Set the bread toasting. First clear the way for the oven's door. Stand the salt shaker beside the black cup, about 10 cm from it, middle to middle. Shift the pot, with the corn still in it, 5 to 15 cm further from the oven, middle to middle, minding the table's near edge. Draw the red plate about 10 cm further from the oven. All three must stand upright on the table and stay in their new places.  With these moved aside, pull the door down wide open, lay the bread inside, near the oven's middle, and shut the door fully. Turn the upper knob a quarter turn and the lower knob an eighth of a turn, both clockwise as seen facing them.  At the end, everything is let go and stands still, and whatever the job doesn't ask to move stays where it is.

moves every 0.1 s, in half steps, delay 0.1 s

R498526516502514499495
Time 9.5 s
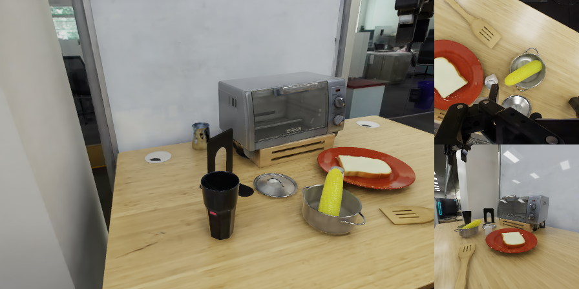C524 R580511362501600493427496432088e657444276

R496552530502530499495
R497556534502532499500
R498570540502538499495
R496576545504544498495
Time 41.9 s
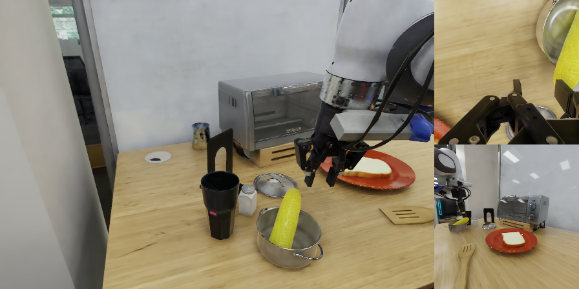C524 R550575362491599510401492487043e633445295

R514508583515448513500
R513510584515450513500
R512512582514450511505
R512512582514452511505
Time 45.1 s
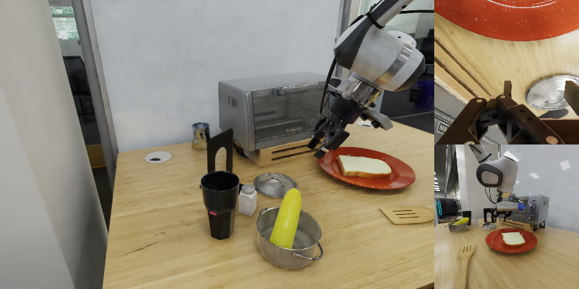C524 R567586417451587501496499400063e627458327

R494516527
R495516524
R495516524
R499516522
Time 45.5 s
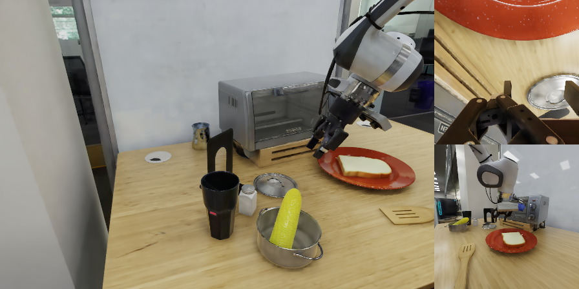C524 R566586417451587501496499400063e627459328

R499514518
R498508512
R498502505
hold
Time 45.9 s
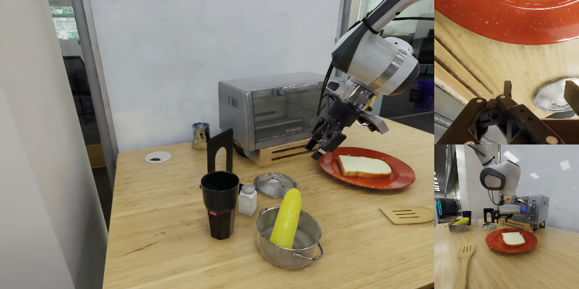C524 R566588420449586502495499400063e627461330

R499496498
R501496497
R503496497
R503496497
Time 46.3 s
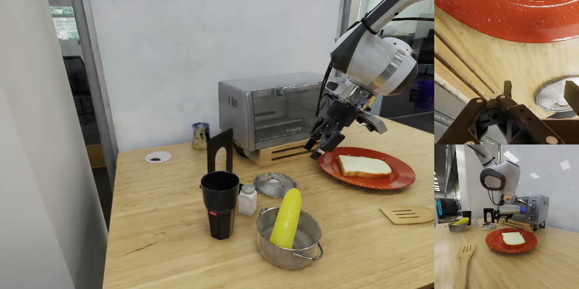C524 R566588420449586502495500400063e627461330

R502498495
R502498495
R502498495
R502498495
R502498495
R502498495
R502498495
R502498495
R502498495
R502500495
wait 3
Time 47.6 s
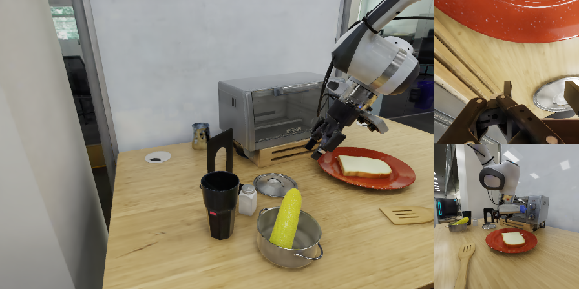C524 R566588420450586502495500400063e627461330

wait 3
R503528503
R505558502
R508578503
R506592504
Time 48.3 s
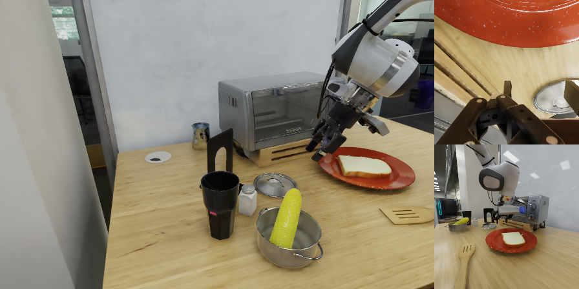C524 R567590419450586503494499400063e627461331

R513574505
R519550509
R533524512
R549508512
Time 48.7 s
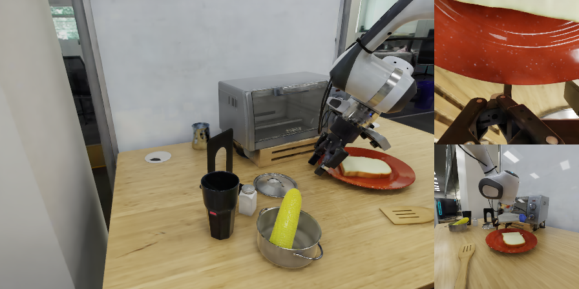C524 R570600418451587502493499400063e626465334

R567506508
R581504500
R586502493
R588500486499496503500
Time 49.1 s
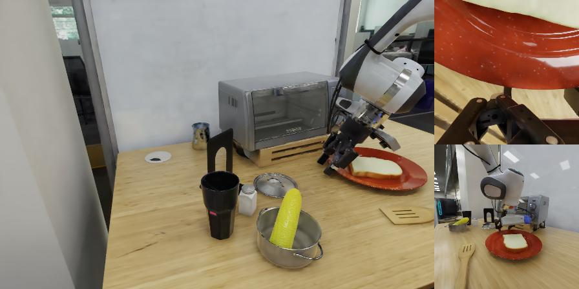C524 R579601420452587504493501400063e628464335

R579496485498494505500
R567494484498494505500
R555492485498494505500
R536492487498494505500
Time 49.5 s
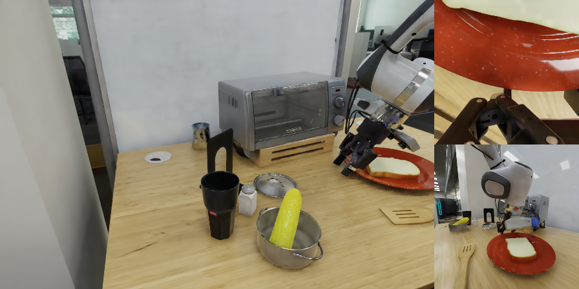C524 R592602420452588505492501400063e632463335

R527494486498494505500
R523496488498494505500
R524496490498494505500
R524496490498494505500
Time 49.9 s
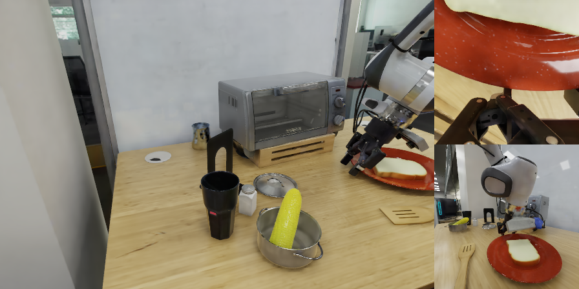C524 R596601419452588505492501400063e634462334

R525496491498494505500
R525496491498494505500
R524496490498494505500
R520496491498494505500
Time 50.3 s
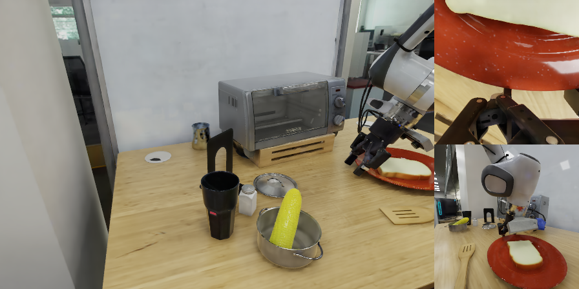C524 R600601419452588505492501400063e635461334

R514496492498494505500
R508496492498494505500
R503498492497494503500
R503498492497494503500
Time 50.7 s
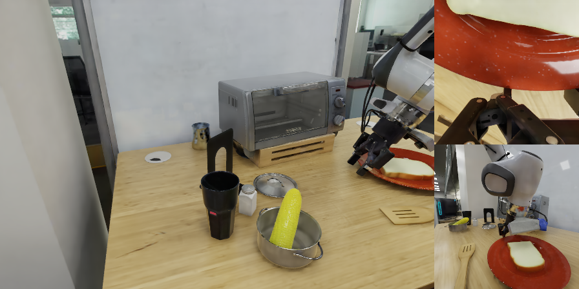C524 R601601418452587505493501400063e636461334

R502498495497496503500
R503498497
hold
hold
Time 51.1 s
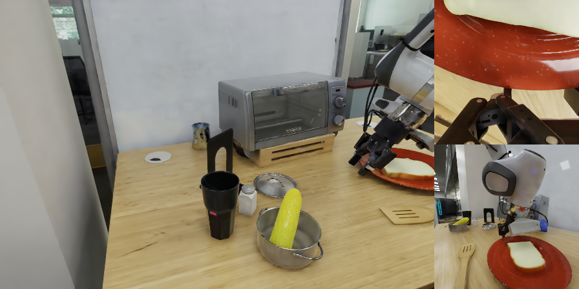C524 R602601418450586503494500400063e637461334

hold
hold
hold
hold
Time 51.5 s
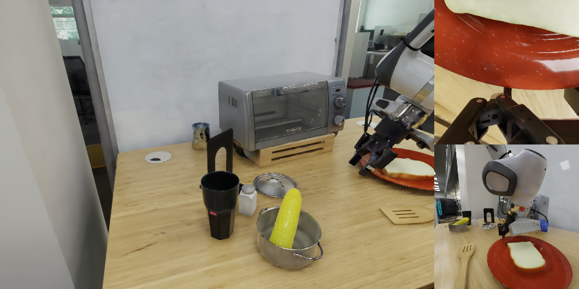C524 R601601417450587502495500400063e637461334

hold
hold
hold
hold
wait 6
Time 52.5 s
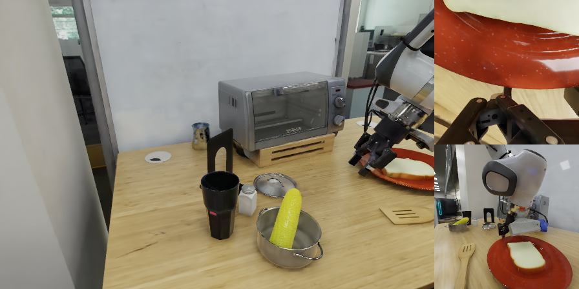C524 R601601417450587502495500400063e637461333

hold
R476460504
R452422506501498497500
R434382505507492486500
R424358500510486478500
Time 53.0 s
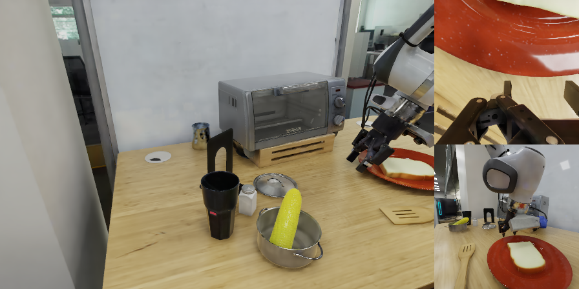C524 R599596419451587502495500400063e636459331

R421348493513480470494
R426350491516480467494
R435356491517478464493
R442360492516478462500
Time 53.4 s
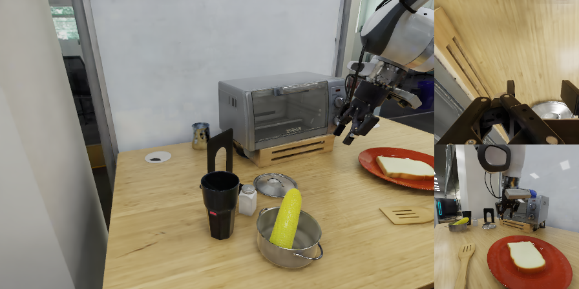C524 R586574420465594506506508401056e634453320

R445364494514478461500
R446364495514480461500
R445366498514480461495
R444366501514480461495
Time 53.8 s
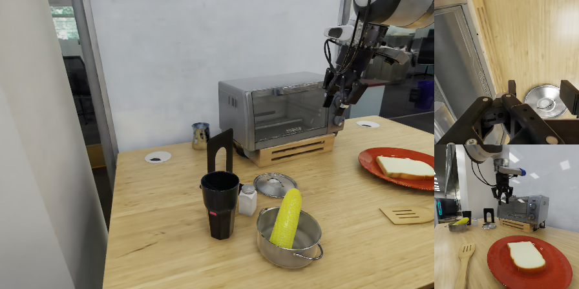C524 R576550420486598514522516404053e634449310

R438372512512480462494
R430376524511480465500
R433418547506486473500
R439460561501492482500
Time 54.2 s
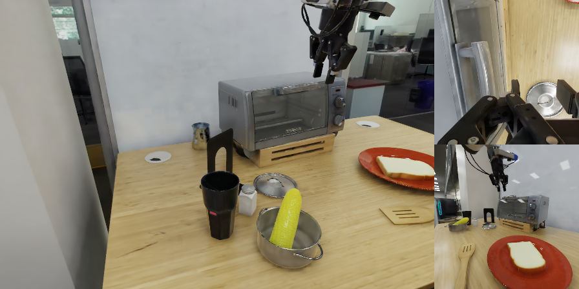C524 R568531422501598521533520408047e632448309

R449498568497496488500
R457518567496498491500
R466530552495498493500
R474532535496498495500
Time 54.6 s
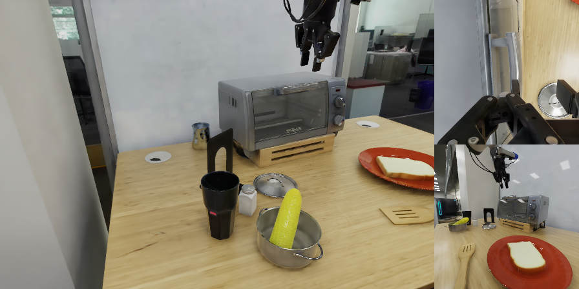C524 R562527430505597523536520409047e626452315

R484532522495498498500
R489528514495498498500
R492524512
R491524510
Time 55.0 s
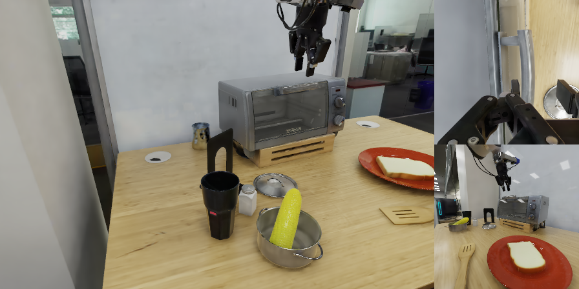C524 R560531434506597522536519409047e623455319

R490526511
R490526511
R490522511
R491516508
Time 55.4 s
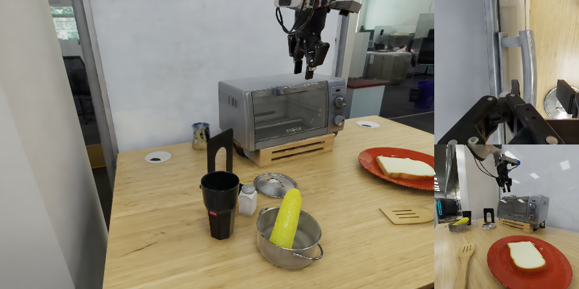C524 R560533434507597521536518408047e623456321

R490512507
R490510507
R489510505
R491510504
R491510504
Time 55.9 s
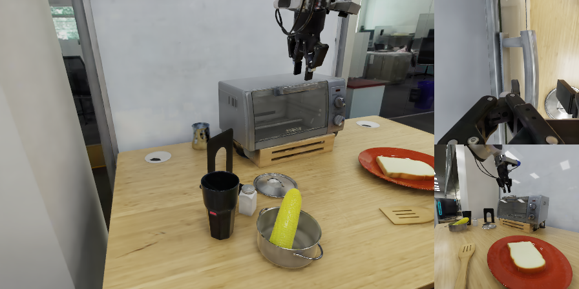C524 R560534435507597521536518408047e622457322

R492508501
R491504500
R492500497
R494498496
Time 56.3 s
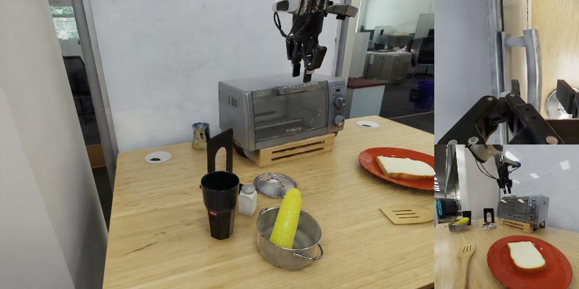C524 R560535436507598521536517408047e621458322

R498498496
hold
hold
hold
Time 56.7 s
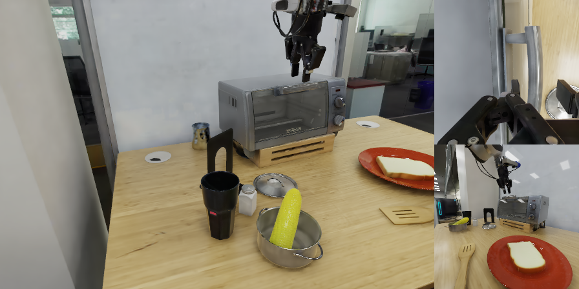C524 R559535436506598521537517409047e621458322

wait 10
R506512498500496500500
R508524499500494500500
R509530500
R508534503
R506532508
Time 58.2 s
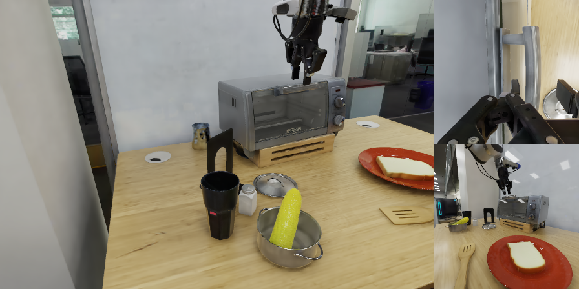C524 R560538435507598520539516409047e621458322

R504532509
R503532512
R502532514
R502526514
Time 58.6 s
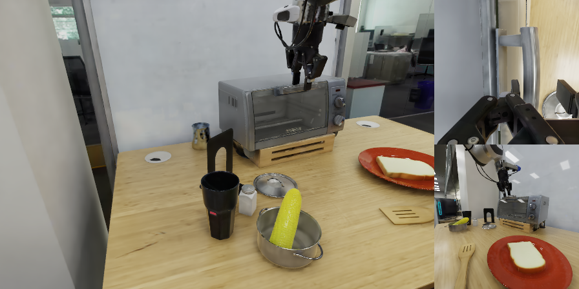C524 R560542435506598520539516409047e621458323

R501518513
R509514496510500502500
R515514478518500501500
R529522450528502499491
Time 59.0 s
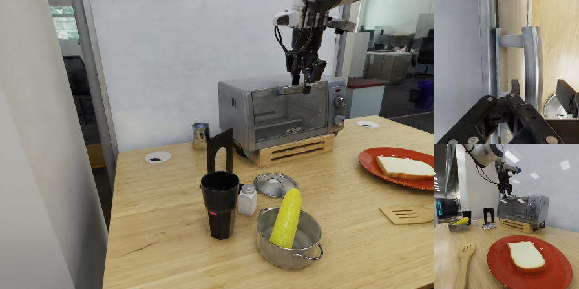C524 R560545436505597522540518410047e622457321

R542524427536504497491
R549530407539506498489
R552538394539508500500
R543532409529506502500
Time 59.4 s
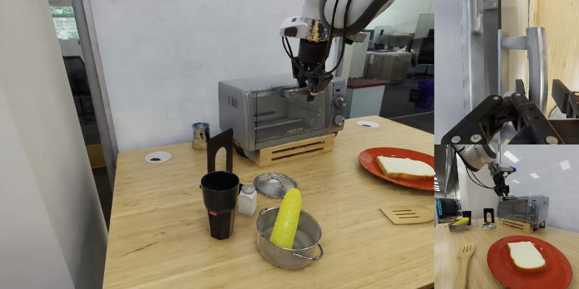C524 R564548430507593537539532413036e626452315

R539534415528506503500
R534534424530506504500
R531540432533506505500
R527544432534506507500
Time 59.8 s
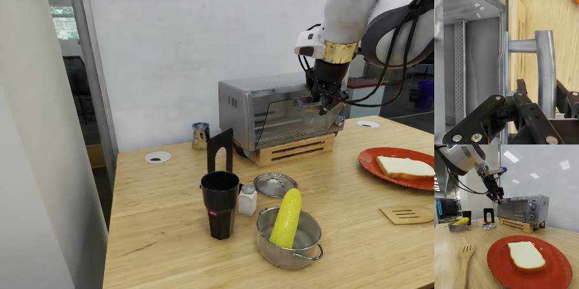C524 R569555420510586550537544418034e631448306

R522546436532506508500
R518546442530506509500
R513546451529504511500
R508546459528502514500
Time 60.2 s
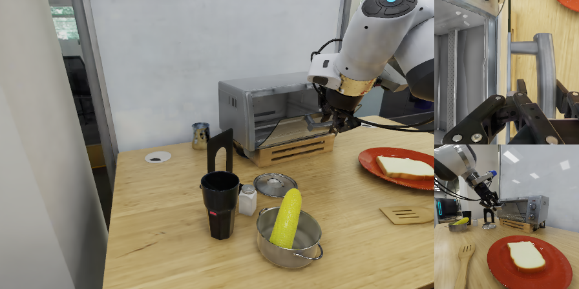C524 R574564411511577562534556425034e633447304

R505548465527500517500
R502552471528500518500
R499560477528500518500
R496566482529500516500
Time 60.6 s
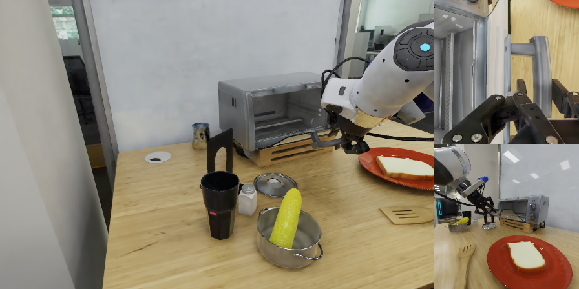C524 R577574404506568573530568433034e631447305

R493568488531500515500
R487568495531500517500
R482560499529498516500
R477552503526498515500
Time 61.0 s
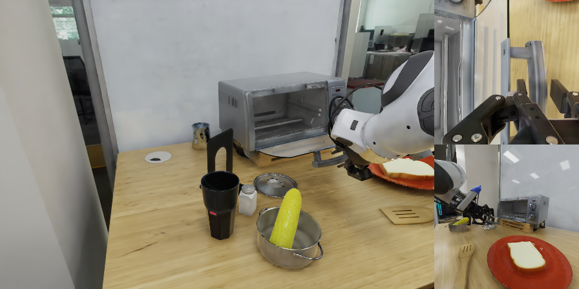C524 R579584401504560580526576441034e626450308

R476540506523498514500
R474534505523496514500
R475528502521496513500
R473524499521496513500
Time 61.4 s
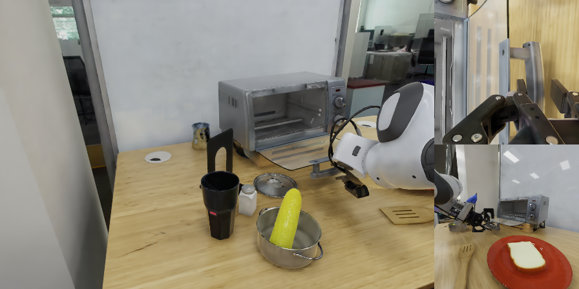C524 R579592401503552586522583449034e619454313

R473516488518494512500
R473508479516494511500
R474500481513494510500
R476490480511494510500
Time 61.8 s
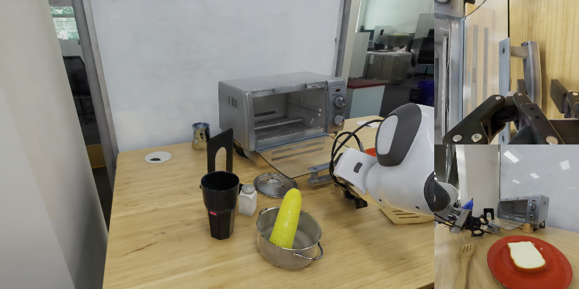C524 R578596399502547588521586454034e615456315

R477486482508494509500
R482488479506494508500
R485488476506496508500
R487484475506496508500
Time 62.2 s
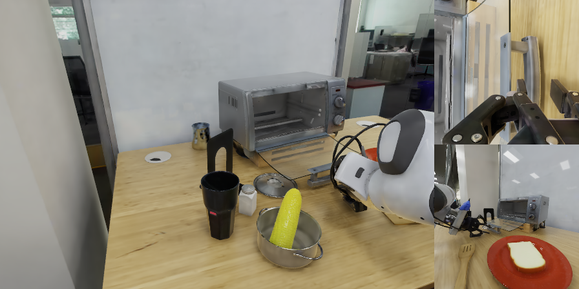C524 R577596397501545589520587456034e614456314

R487482475506496508500
R488482481505496507500
R487482486505498507500
R489484490505498507500
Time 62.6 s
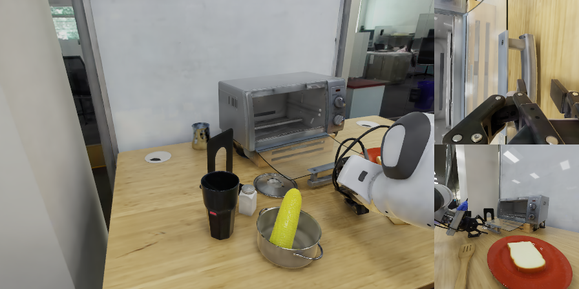C524 R577595395500544590521588457034e614456314

R490486491503498507500
R490486491503498507500
R490486491503498507500
R490488491502498506500
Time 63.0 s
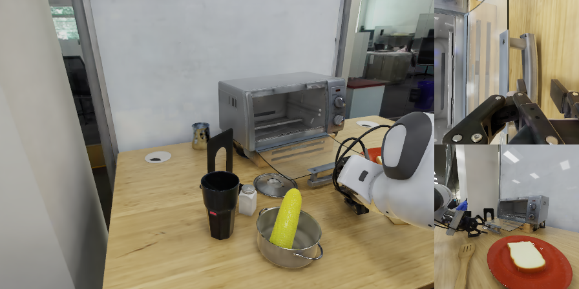C524 R577595395499544590520588457034e614456313

R493492494
R497496497
hold
hold
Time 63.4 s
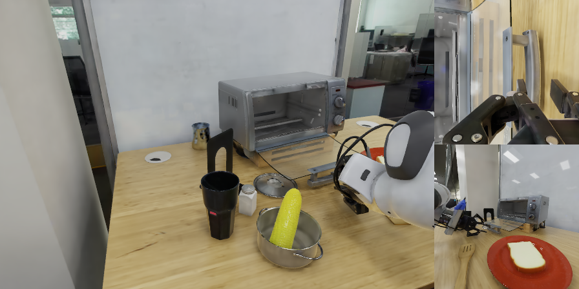C524 R576593394498543590518589458034e615455312

hold
hold
R516480491
R533460481
R568436486497500499500
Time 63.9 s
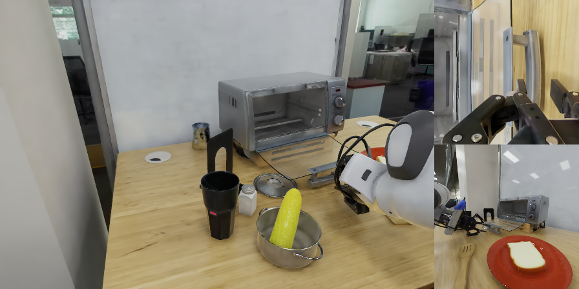C524 R576593393498543590518589458034e617454311

R596416495494500496500
R611426510487500490500
R614440522478498484500
R601456526476498480500
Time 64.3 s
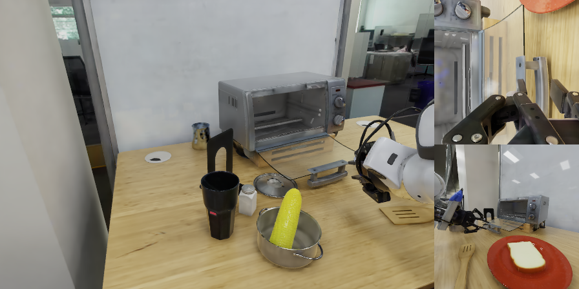C524 R590583394499546589520587455034e628448304

R594470531471496478506
R589482533467496475506
R575490533471496478500
R575492542468496477500
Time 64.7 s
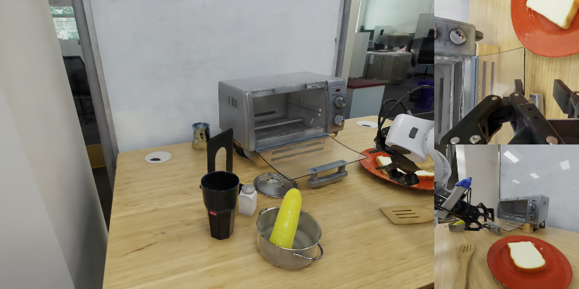C524 R602580397503556583527579446040e638445300

R575496546465496476500
R558498542472496480500
R559496544472496482500
R561500545470496480500
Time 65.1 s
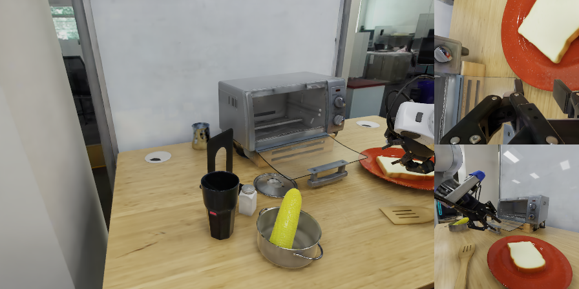C524 R614579401510566574537567436040e643445300

R566502547467496479506
R571502552467496479506
R566504552468496481507
R562506552468496481500
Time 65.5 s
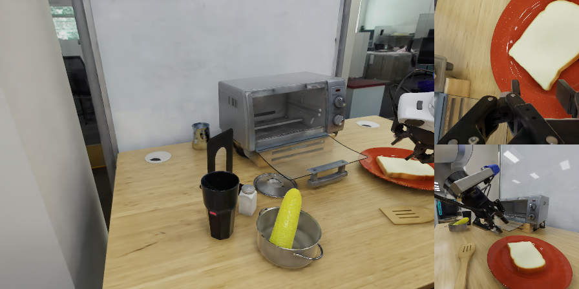C524 R623579405517574566542555428046e644445301

R556508550470494482500
R555506550471492484500
R558506553471492484500
R562504556471492484500
